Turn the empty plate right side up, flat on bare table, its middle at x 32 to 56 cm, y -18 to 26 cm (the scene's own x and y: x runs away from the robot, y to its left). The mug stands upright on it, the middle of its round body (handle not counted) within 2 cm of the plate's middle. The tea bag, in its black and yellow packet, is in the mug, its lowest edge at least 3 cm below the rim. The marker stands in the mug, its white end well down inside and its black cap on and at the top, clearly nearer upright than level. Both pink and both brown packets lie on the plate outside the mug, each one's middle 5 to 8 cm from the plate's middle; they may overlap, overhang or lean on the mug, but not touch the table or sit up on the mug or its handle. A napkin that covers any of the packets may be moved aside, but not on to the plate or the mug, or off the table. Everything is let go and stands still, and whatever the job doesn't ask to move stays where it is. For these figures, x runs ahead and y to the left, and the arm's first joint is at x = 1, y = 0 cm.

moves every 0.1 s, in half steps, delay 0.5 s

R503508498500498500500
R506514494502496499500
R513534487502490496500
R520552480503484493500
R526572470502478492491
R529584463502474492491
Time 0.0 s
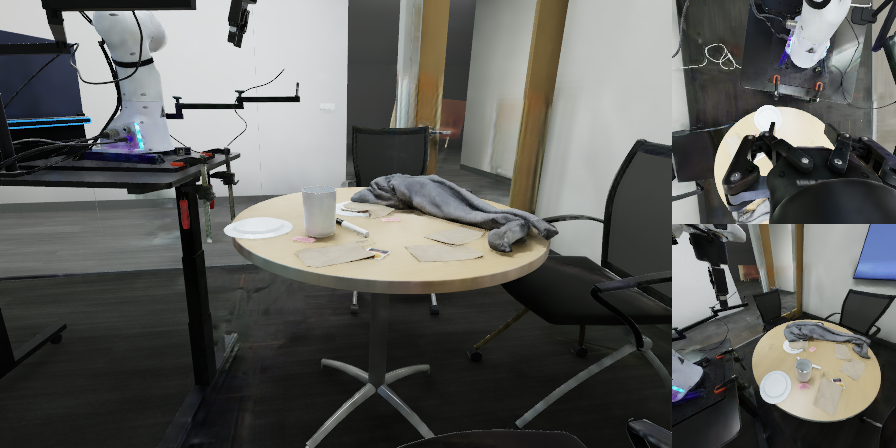C517 R431467538472596499492498600087e333375550

R527582464503474493492
R528584466503474493493
R530584465502472492493
R533588462502472492493
R527570471503476493500
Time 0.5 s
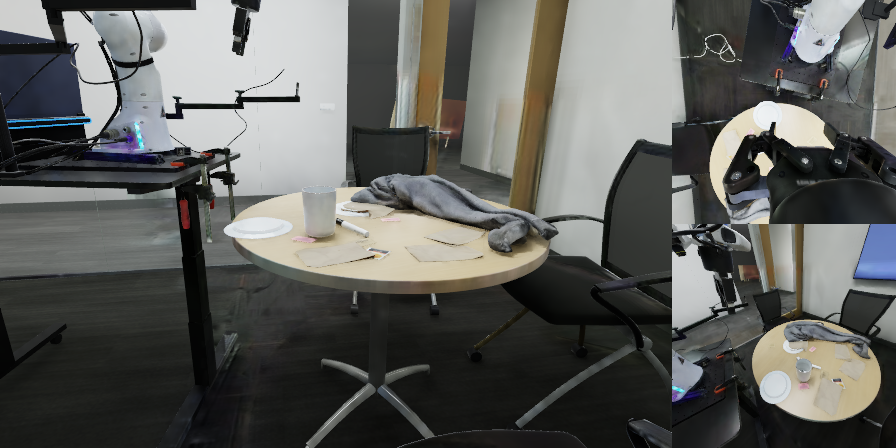C517 R434476535476597499484497599078e337374549

R527572471503476493494
R530574469502474492494
R532582465502472492495
R525570472503476493500
R527574471503476493493
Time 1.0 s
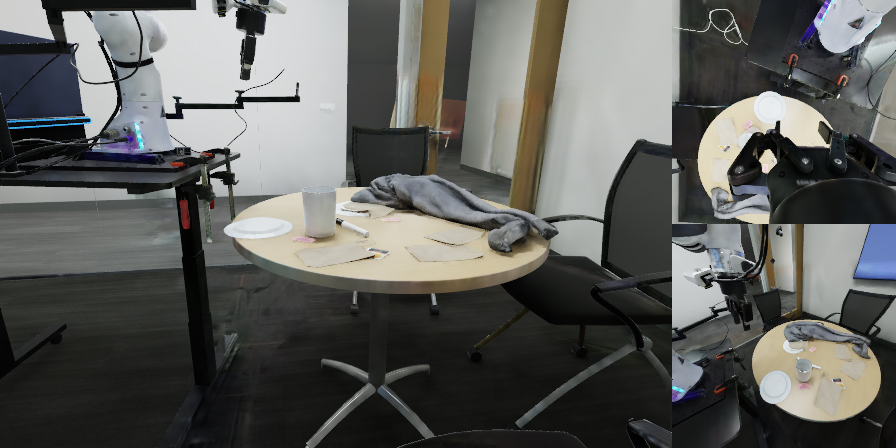C517 R439491529481598498470497595070e346372547

R530576469503474493493
R533584467502472492495
R527572471501476494500
R528576473503476493494
R532578472503476493494
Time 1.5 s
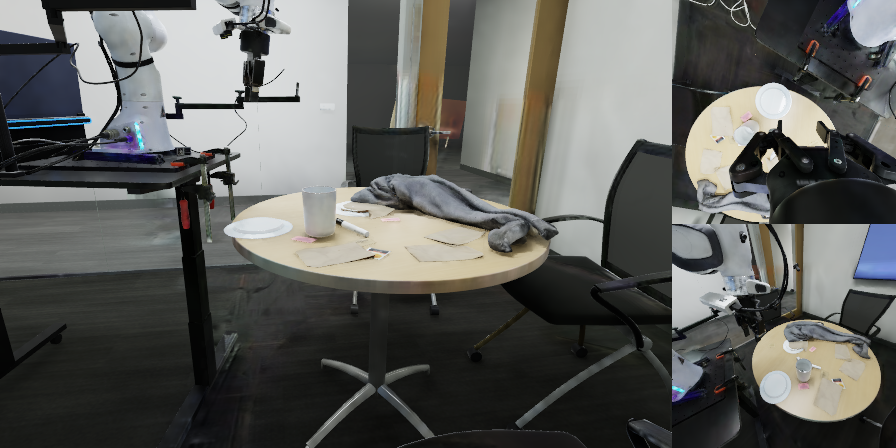C517 R444504524486599498457496590063e357371545

R537584469505474492494
R531572474503478493500
R531576471503480493495
R532582472503480493495
R533590470503480493495
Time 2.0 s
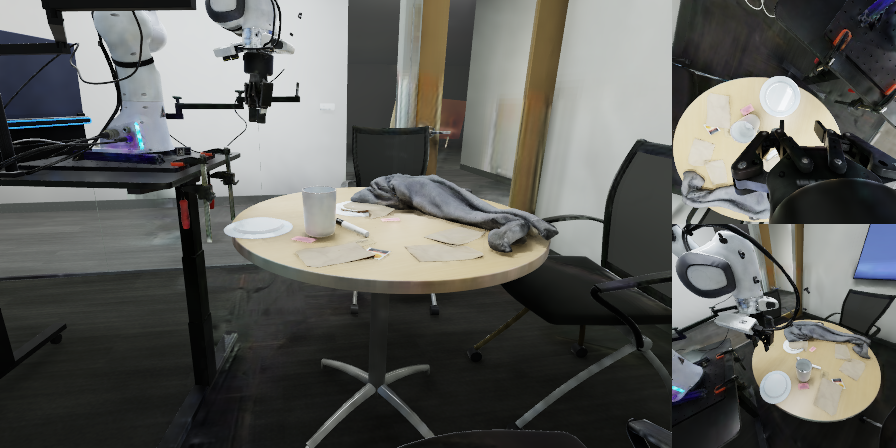C517 R448517519491600497445498584054e370372544

R529574475500484496500
R525580477501486497500
R524586478501486497500
R522596479501486494500
R518578479501490497500
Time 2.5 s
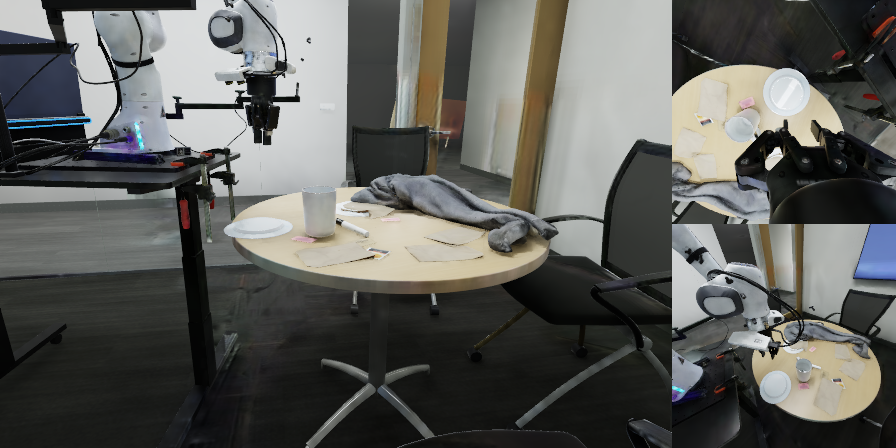C517 R452532515497600499434499575046e388377542

R513584483501492497500
R511588488
R511596491
R509578492
R509578492
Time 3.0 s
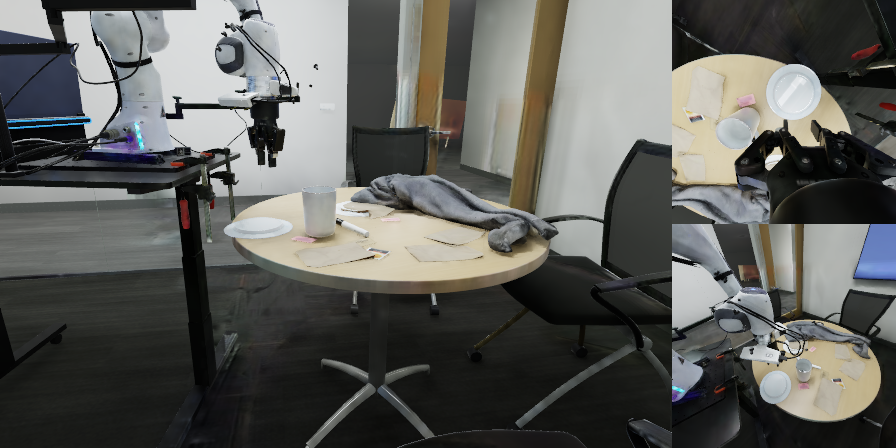C517 R454545513498600499429499570046e402384540

R510572494
R510566494
R508560495
R508552495
R508544495
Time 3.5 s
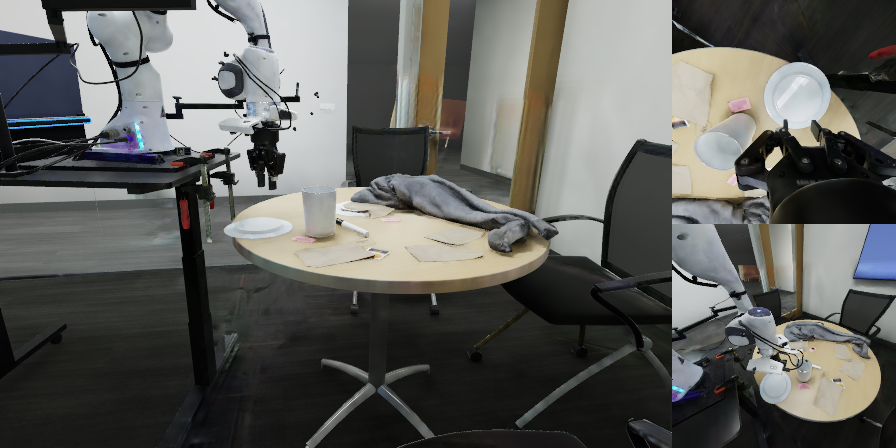C517 R454561511498600499427499568046e415395533

R510536494
R510530494
R510526494
R508520495
R508520495
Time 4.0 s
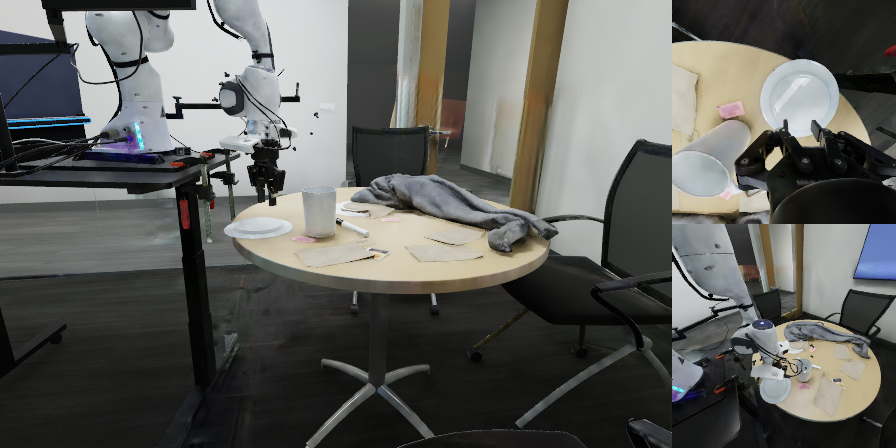C517 R453570511498600499427499568046e421403529

R507520496
R510516496
R510510496
R510506496
R508502495
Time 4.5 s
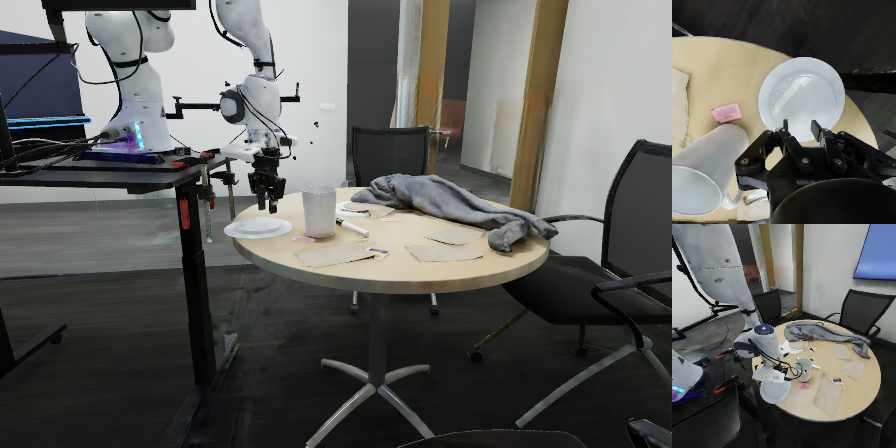C517 R453575511498600499427499569046e424408527

R507502496
R507502496
R505502497
R503502498
hold
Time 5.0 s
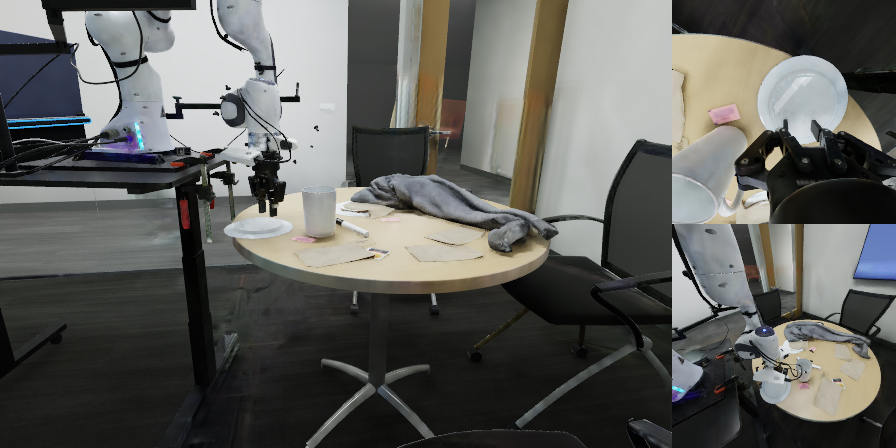C517 R454577511498600499427499569046e424409526

hold
hold
hold
hold
hold
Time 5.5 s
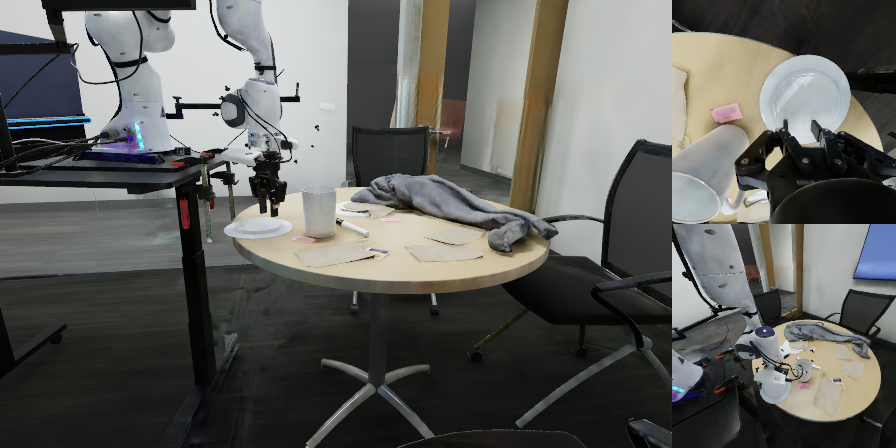C517 R454577511500600499427500568046e424410525

R502506499
R503510498
R503514498
R505518497499498498500
R505522497
R505522497
R503522498
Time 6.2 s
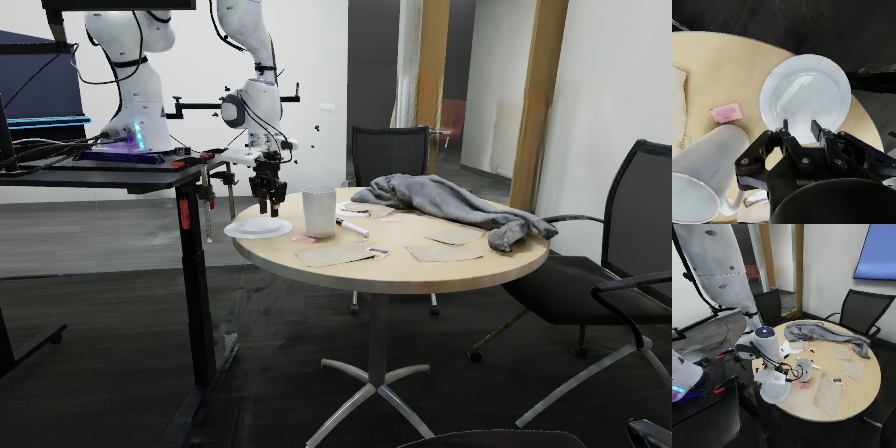C517 R455577511500600500427500568046e425410525

R503520498
R502518499
R502516499
R502516499
R502516499
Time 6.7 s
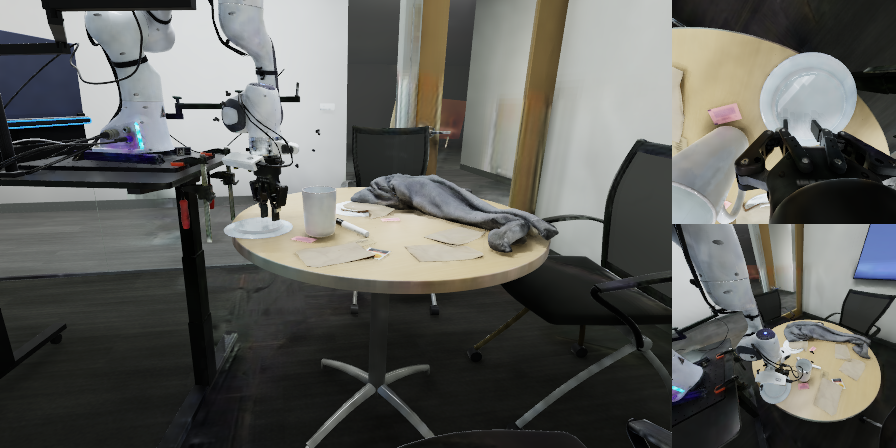C517 R455580510500600499426501568046e426413524

R502516499
R500500500
hold
hold
hold
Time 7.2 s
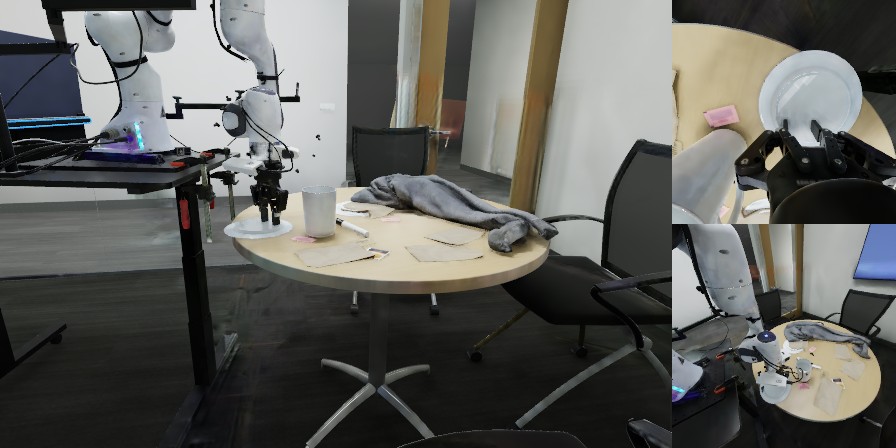C517 R455583510500600499426501568046e427415524

hold
R500502500
R500504500
R500506500
R496510500
R494512502
R483514506
R472514508
R458514512
R442514518
R444514516
R442514520
R444514519
R445512521
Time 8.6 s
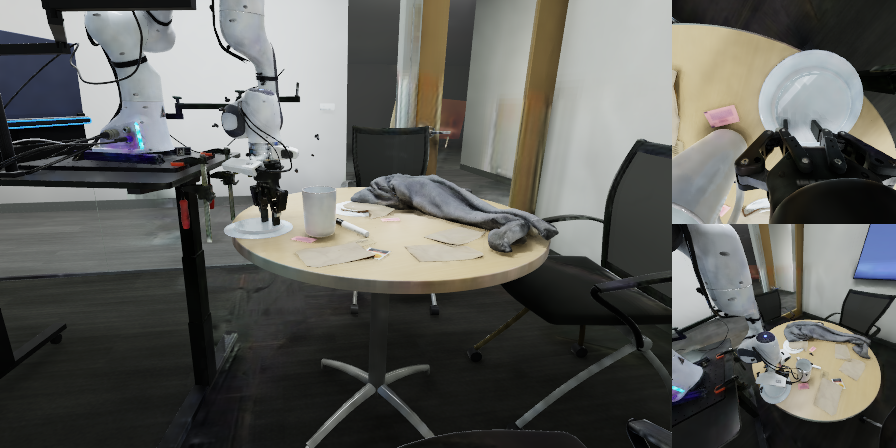C517 R455583510502600498427502568046e427416523

R451510519503498505500
R452510518503498505500
R455508519503498505500
R455508519503498505500
R457508518503498505500
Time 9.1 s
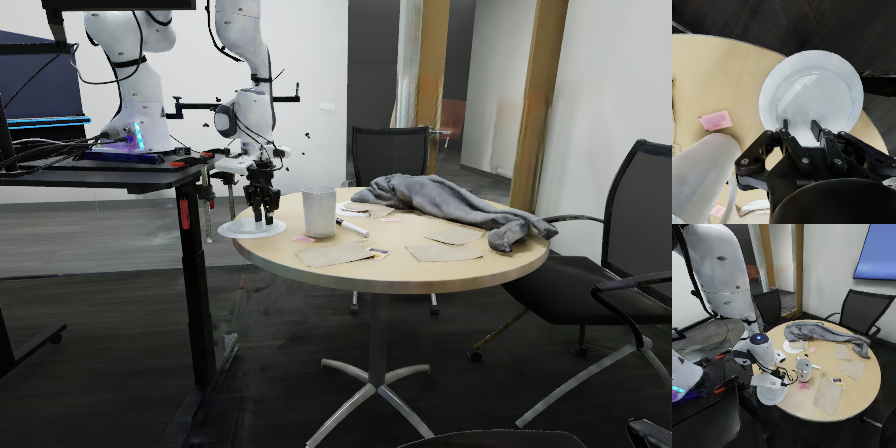C517 R449583511502600497427504568046e426416521

R461506517505498504500
R463506516505498504500
R469506515
R473506513
R477504512
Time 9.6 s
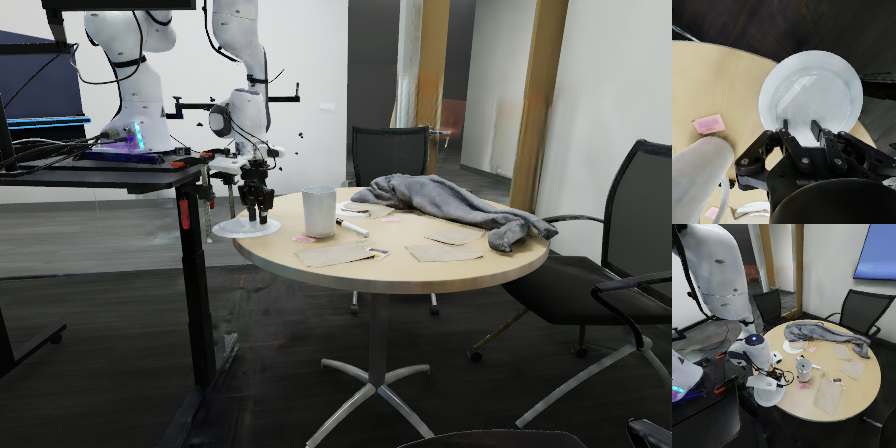C517 R446583512502600497427504568046e426416520

R477504512
R500500500500500500500
hold
hold
hold
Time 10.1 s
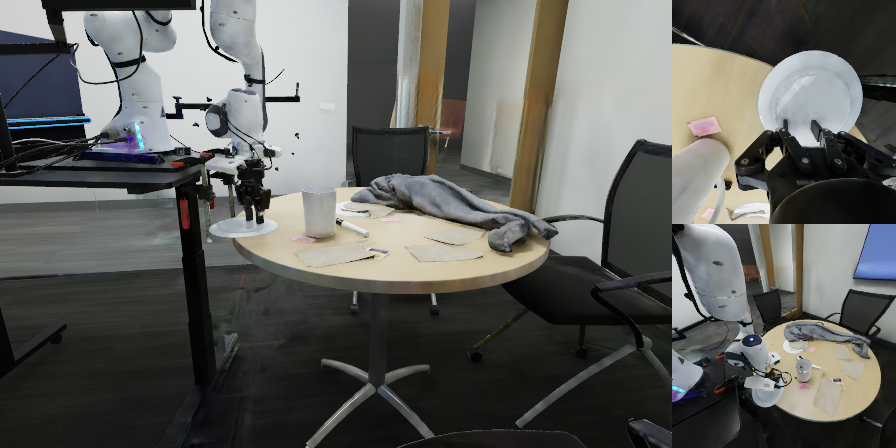C517 R444583513502600498427503568046e425415518

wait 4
R500494500501502502500
R500488500504502502500
R498478497508506505500
R497468495514512508500
R491456486521518510500
R490446480527522513500
R485438469534528516496
R481436460538530519500
R476444451539532520495
R472454444540532522500
R470464441543532523500
R470472441543532523500
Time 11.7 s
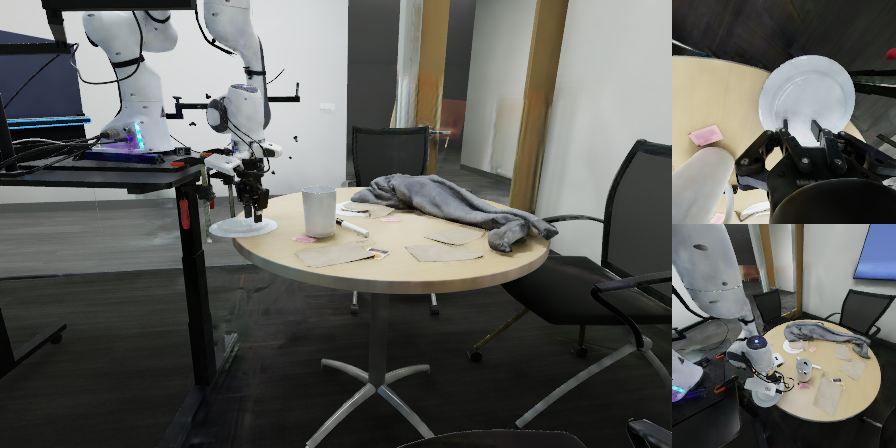C517 R443580511497600507433493574046e420411515

R470478441541532524500
R468488442542532525500
R465500449540534526500
R468508457538532526500
R474512469530526521500
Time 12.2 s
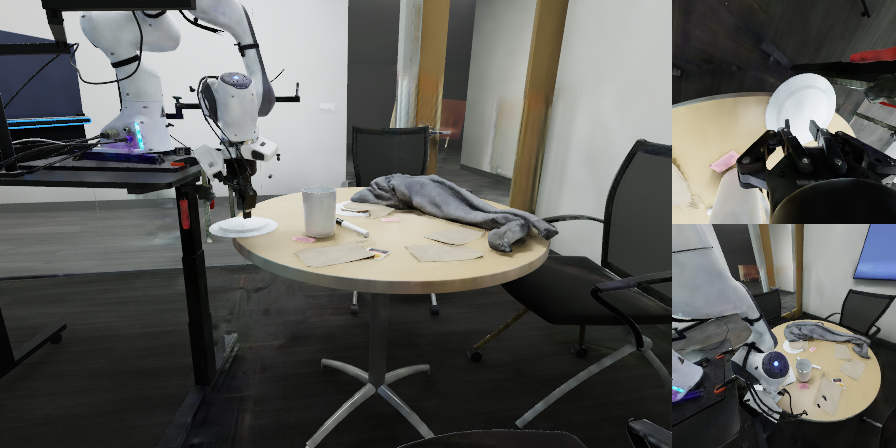C517 R439572501490594533451467581041e408406504

R476514477527522521500
R479510485523518518500
R478508488521516518500
R481504488515512516500
R479504490514512515500
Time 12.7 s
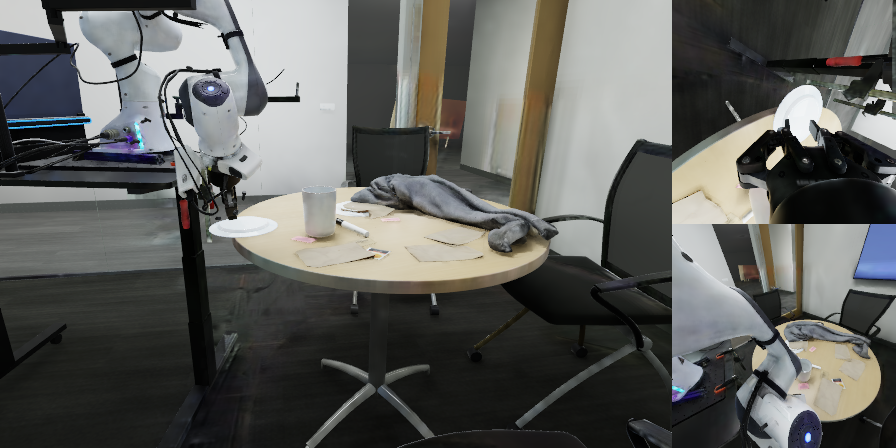C517 R433569490489582556471443577041e401411494

R479502492514512515500
R477502493515512516500
R475502494512510516500
R477502493511508514500
R482500497509506514500
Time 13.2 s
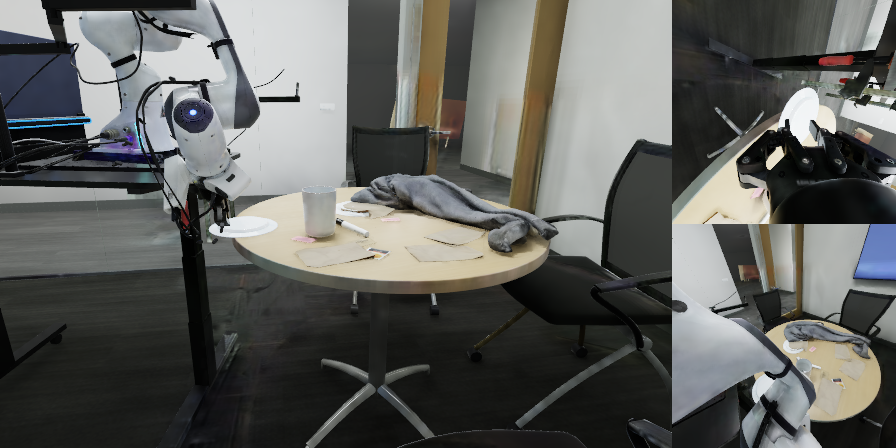C517 R431572487491574567481433571041e400418488

R485498498506504513500
R487496499505504511500
R487494501504502510500
R487492501504502510500
R487492501504502510500
